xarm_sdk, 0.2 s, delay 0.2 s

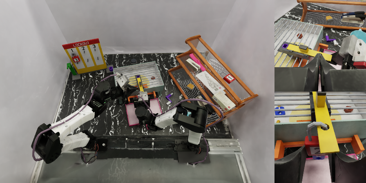R 275 -3 113, 99 8 -9, 9 -99 5, 42. L 258 32 246, 50 -86 -10, -87 -50 1, 0. Camera -192 2 962, 51 2 -86, 1 -100 -2
right.set_servo_cartesian([275.2, -3.5, 113.4, 150.5, -83.9, 34.5])
right.set_gripper_position(390)
left.set_servo_cartesian([258.1, 32.4, 245.8, 176.3, -84.3, -56.3])
left.set_gripper_position(0)

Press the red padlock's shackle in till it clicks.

right.set_servo_cartesian([274.4, -0.9, 114.6, 154.1, -83.7, 29.7])
right.set_gripper_position(0)
left.set_servo_cartesian([258.0, 32.4, 245.8, 176.1, -84.3, -56.3])
